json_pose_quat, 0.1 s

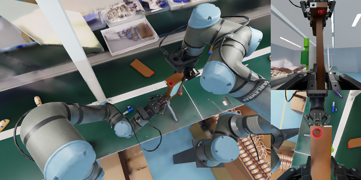R 299 -161 422, -1 0 -100, 82 57 0, 44. L 269 -123 267, 52 -74 42, -82 -57 1, 18. Camera -80 39 1008, 46 1 -89, -1 -100 -2
{"right": {"position": [0.299, -0.161, 0.422], "rotation": [0.003, -0.463, -0.886, 0.000], "gripper": 0.044}, "left": {"position": [0.269, -0.123, 0.267], "rotation": [0.395, 0.477, -0.246, 0.746], "gripper": 0.018}}

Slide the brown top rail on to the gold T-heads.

{"right": {"position": [0.301, -0.159, 0.422], "rotation": [0.002, -0.463, -0.886, 0.000], "gripper": 0.003}, "left": {"position": [0.268, -0.123, 0.267], "gripper": 0.000}}
